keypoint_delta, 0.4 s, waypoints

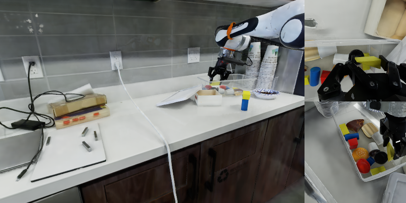R 407 240 1047, -25 97 2, -96 -24 -14, 65. Camera 329, -1 32 95, 100 4 0

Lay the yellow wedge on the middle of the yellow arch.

R507405488474494508522506497
